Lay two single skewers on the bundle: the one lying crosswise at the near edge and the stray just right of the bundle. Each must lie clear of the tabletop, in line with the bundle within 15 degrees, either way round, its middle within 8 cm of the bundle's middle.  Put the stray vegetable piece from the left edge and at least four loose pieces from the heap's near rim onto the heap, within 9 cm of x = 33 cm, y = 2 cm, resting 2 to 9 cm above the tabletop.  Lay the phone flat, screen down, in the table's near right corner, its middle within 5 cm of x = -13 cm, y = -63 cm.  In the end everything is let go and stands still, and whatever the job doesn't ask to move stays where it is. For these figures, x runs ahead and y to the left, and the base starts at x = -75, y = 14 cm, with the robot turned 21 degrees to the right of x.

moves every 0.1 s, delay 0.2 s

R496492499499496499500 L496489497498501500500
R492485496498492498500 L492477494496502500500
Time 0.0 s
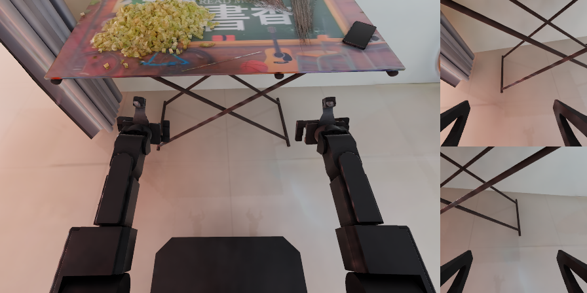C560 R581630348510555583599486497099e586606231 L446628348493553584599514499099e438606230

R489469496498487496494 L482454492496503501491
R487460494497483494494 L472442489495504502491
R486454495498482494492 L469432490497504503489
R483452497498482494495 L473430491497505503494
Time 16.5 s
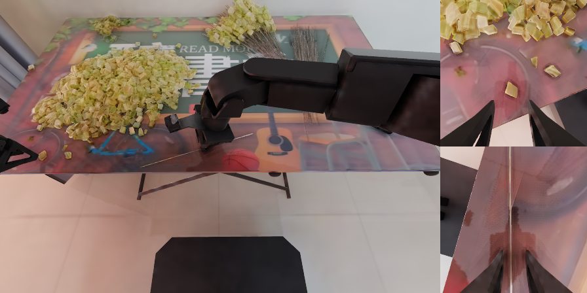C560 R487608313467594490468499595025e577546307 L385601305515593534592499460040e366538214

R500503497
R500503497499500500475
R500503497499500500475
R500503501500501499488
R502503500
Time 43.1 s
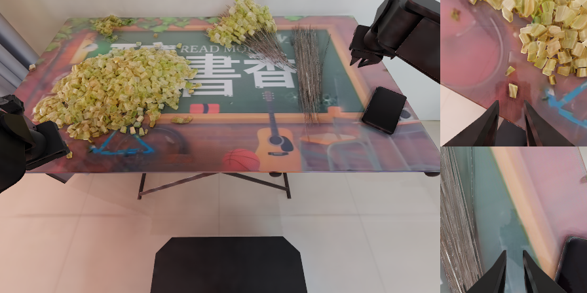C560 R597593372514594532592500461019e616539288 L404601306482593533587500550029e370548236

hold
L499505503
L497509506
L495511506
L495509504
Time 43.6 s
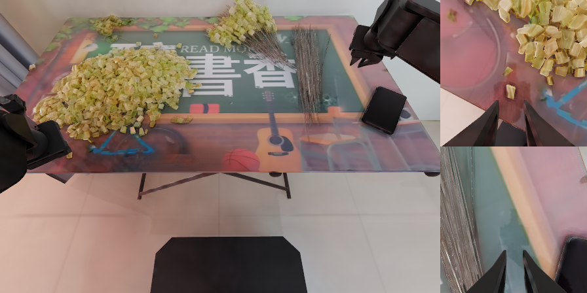C560 R597593372514594532592500461019e616539288 L404602307482593533587499549029e370548236

L497505502
L498503501
L499501500
L499504501
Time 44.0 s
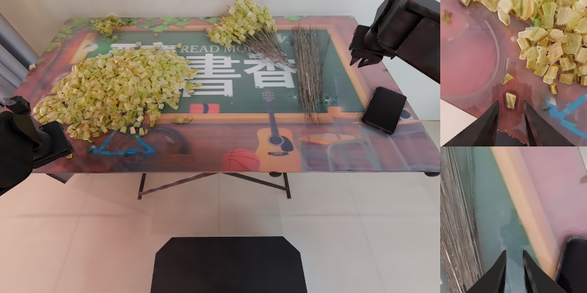C560 R597593372514594532592500461019e616539288 L403604308482593533587499549029e371550236

L498507501
L498509501
L498509500
L498506501
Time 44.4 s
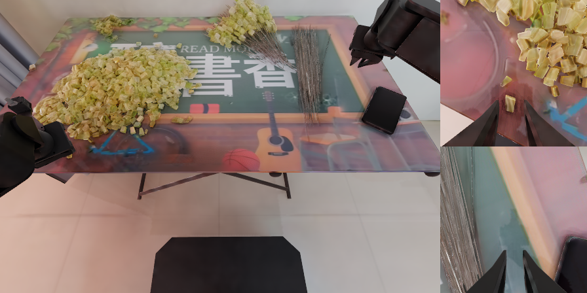C560 R597593372514594532592500461019e616539288 L403606309482593533587499549029e371551236

L498504500
hold
hold
hold
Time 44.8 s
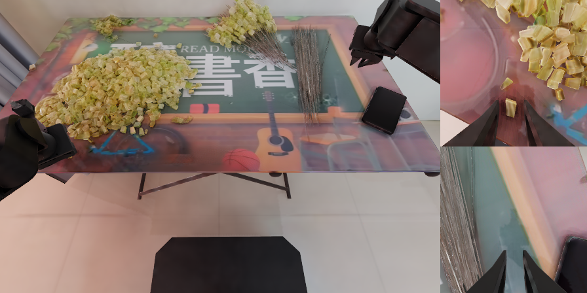C560 R597593372514594532592500461019e616539288 L402608309482593533587499549029e371552236

hold
hold
L500500500499499500477
L500500500499499500477
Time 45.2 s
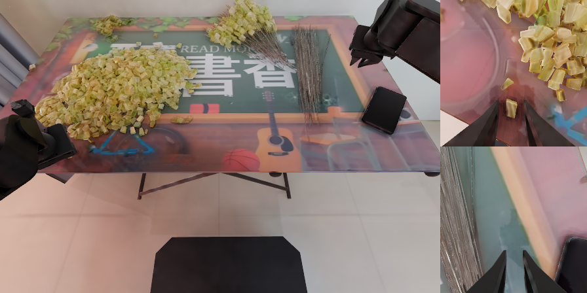C560 R597593372514594532592500461019e616539288 L402608309482593533587499550029e371552236

L501499501500500500490
L501499501500501500495
L501500501500501500495
hold
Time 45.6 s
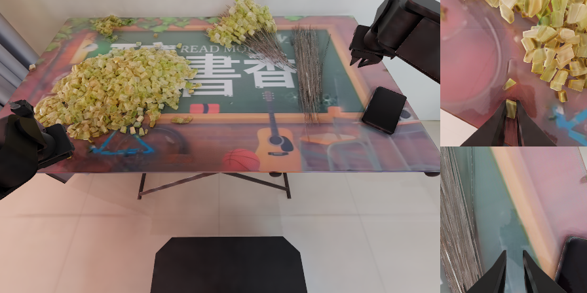C560 R597593372514594532592500461019e616539288 L402608309482593532586499550011e371552236

L501488501
L501477503
L505471517503503502490
L505472527505504504490
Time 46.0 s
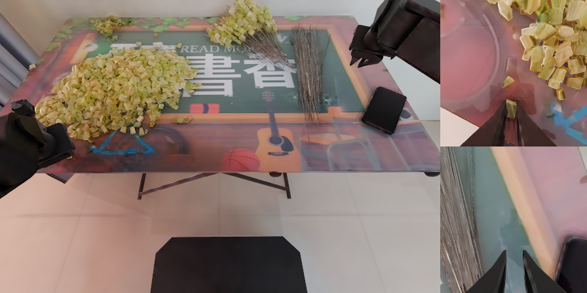C560 R597593372514594532592500461019e616539288 L403607309483594530586499551011e371551238

L507477530504504503490
L507485530503503502490
L511491533503503502490
L511492534503503502490
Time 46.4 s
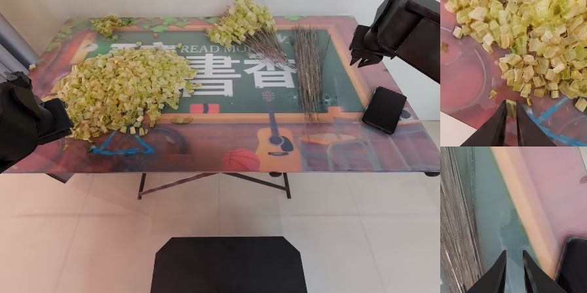C560 R597593372514594532592500461019e616539288 L406596319482592536588499547011e372548246

L507495522502502501490
L505495522503501501490
L507494528503503502490
L512491536503503501490
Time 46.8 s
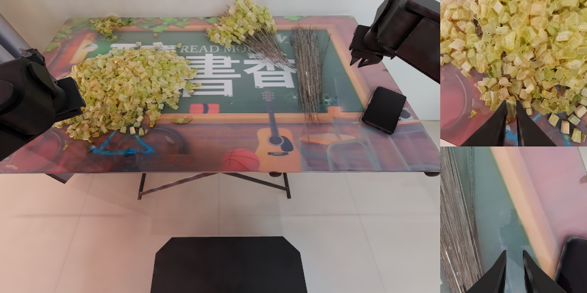C560 R597593372514594532592500461019e616539288 L410593330482590540590499543011e376549256

L506494523e507494518
L505497522502502502490e507494517
L506497527502503503490
L510495535504502502490
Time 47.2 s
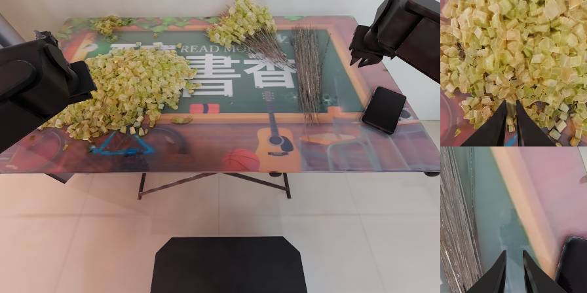C560 R597593372514594532592500461019e616539288 L415591341483588544592498539011e380549264

L508498524503502501490
L505501522502502501490
L505501528502502502490
L511500536503502501490
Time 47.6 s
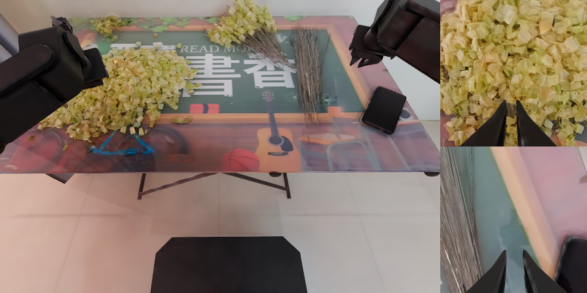C560 R597593372514594532592500461019e616539288 L419589352483586548594498535011e384550272

L507500524
L504504522501501501490
L504505527502502502490
L508505529503502501490
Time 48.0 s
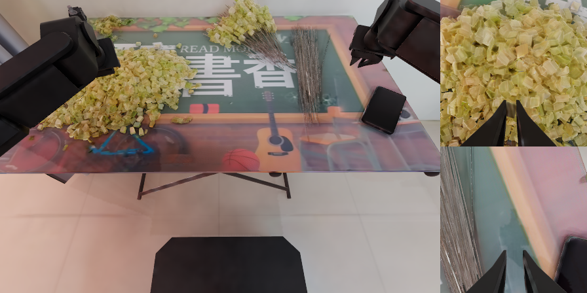C560 R597593372514594532592500461019e616539288 L423589363485584552595498531011e390551278

L507505523
L500504511
L500502510501500501490
L502502511
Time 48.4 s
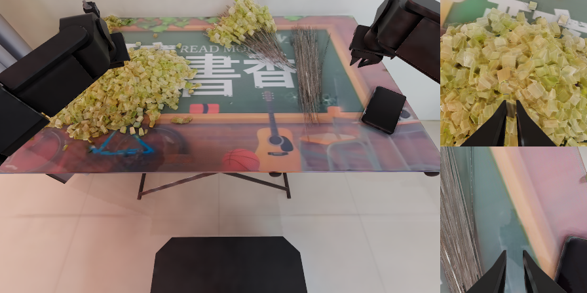C560 R597593372514594532592500461019e616539288 L426591373485582555596499529011e395552283

L504504511500501501490
L503502510
L501502508501501500490
L501502508
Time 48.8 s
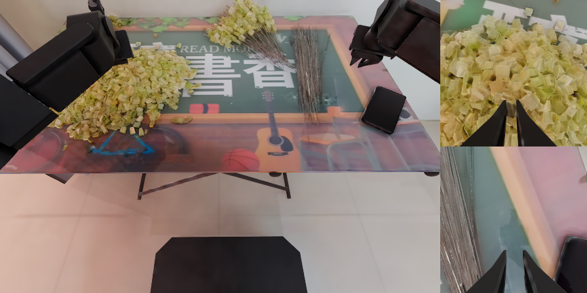C560 R597593372514594532592500461019e616539288 L427591377485581556596499527011e398552286

L501502507
L503501508501500500490
L502500506
L501501503
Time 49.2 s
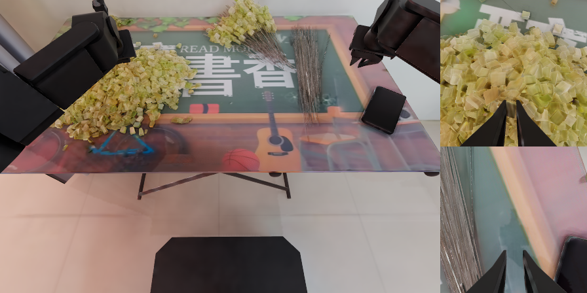C560 R597593372514594532592500461019e616539288 L428592380485581557596500526011e400552287

hold
hold
hold
hold
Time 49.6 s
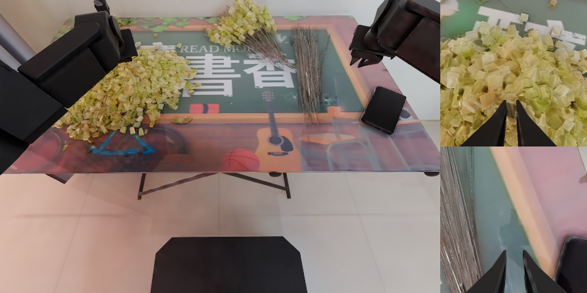C560 R597593372514594532592500461019e616539288 L428592381484580557596500527011e401553288

L500499501500501500515
L500499500500501500515
L499499500500500500513
hold
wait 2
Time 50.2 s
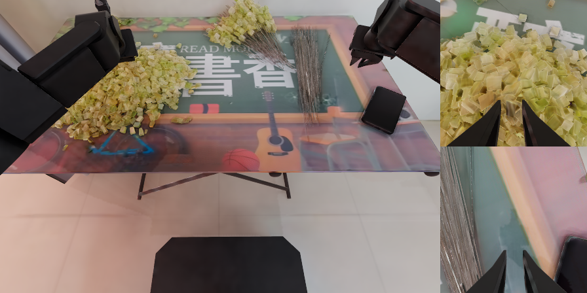C560 R597593372514594532592500461019e616539288 L428592381485580558597500526025e400552288

hold
L500492492
L502484485498500499500
L505484475498502500500
L501490467499502501500
L503498461497502501500
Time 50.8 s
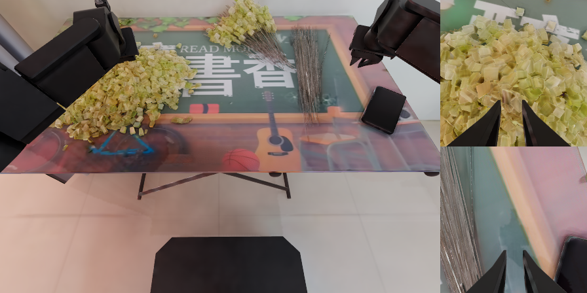C560 R597593372514594532592500461019e616539288 L431590377487582555596498526025e399552287

L503504471497502501500
L505503472498503501500
L503502465497502501500
L503503458496503501500
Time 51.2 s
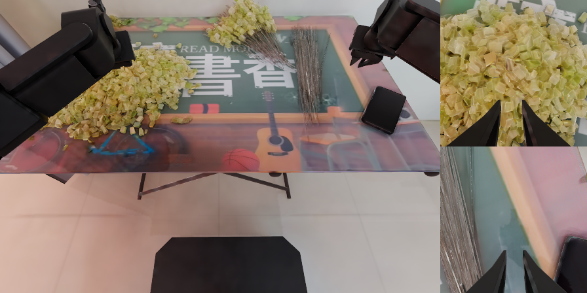C560 R597593372514594532592500461019e616539288 L433587366488584552597498526025e394550283

L502503469497502501500
L504502470497503501500
L504502465496502500500
L503503459496502501500
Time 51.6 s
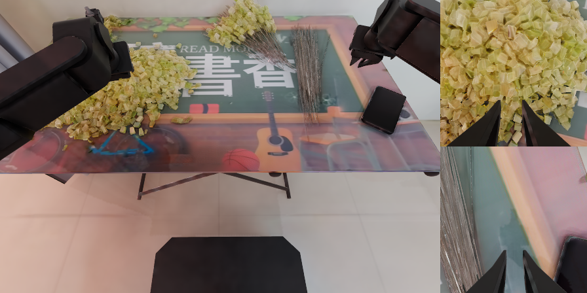C560 R597593372514594532592500461019e616539288 L435587354489587549597498525025e390550279

L501503469498502501500e488486493
L504503469497503501500e489484494
L502497465497502502500
L505496462497503500500
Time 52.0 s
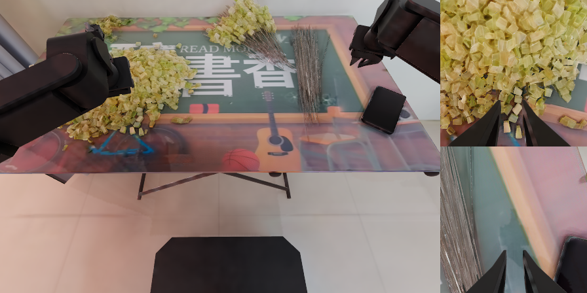C560 R597593372514594532592500461019e616539288 L437589342491590543597499524025e387547277

L503499471498503500500
L502504472498502500500
L502510469497501500500e494493495
L503515465495503500500e494494495
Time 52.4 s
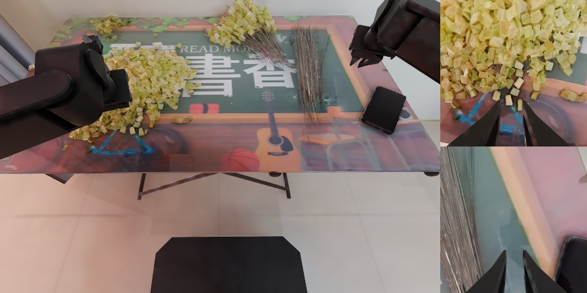C560 R597593372514594532592500461019e616539288 L440588331492591541597499522025e385544275

L500507475497503501500
L497507491
L496514498
L494518498
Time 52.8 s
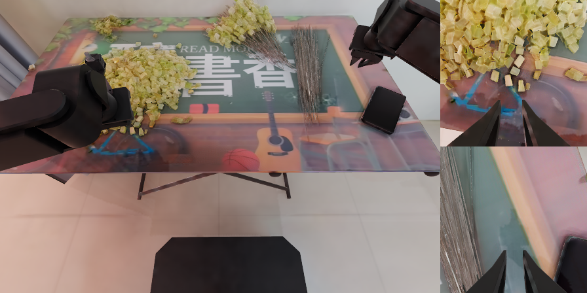C560 R597593372514594532592500461019e616539288 L442592322494592538598499520025e384544274

L494515501
L495511501
L497511500
L498511500
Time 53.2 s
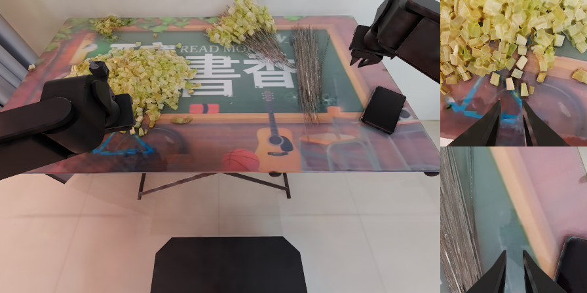C560 R597593372514594532592500461019e616539288 L440596322493592538598499520025e384547272

L499511500
L501511500
L502508500
L502506499
